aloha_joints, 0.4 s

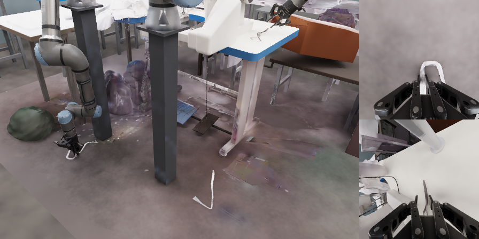R joints -105 -152 -63 -71 128 -23, 721 -463 803, -5 64 -76, 2 -76 -64, 35. L joints -229 -243 -37 5 91 14, -244 265 17, 7 4 -100, -45 89 1, 18. Camera -857 -1141 1213, 63 54 -55, 66 -75 2
[-3.988, -4.234, -0.643, 0.082, 1.592, 0.250, 0.20, -1.828, -2.648, -1.098, -1.233, 2.230, -0.396, 0.40]

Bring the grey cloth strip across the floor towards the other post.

[-3.985, -4.210, -0.694, 0.109, 1.592, 0.253, 0.00, -1.884, -2.594, -1.095, -1.331, 2.214, -0.463, 0.40]
